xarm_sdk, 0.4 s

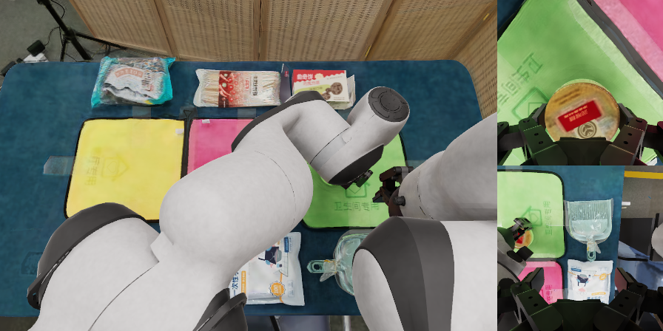R 327 -248 307, -1 -1 -100, -100 -1 1, 85. L 518 -256 39, 1 1 -100, 68 73 1, 75. Camera 241 -33 819, 35 -1 -94, 0 -100 1
right.set_servo_cartesian([327.1, -247.5, 306.7, 179.4, -0.5, -89.6])
right.set_gripper_position(849)
left.set_servo_cartesian([518.4, -256.1, 39.0, 179.2, 0.2, 137.1])
left.set_gripper_position(753)

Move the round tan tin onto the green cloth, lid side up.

left.set_servo_cartesian([525.4, -268.1, 15.3, 180.0, -0.5, 135.8])
left.set_gripper_position(353)
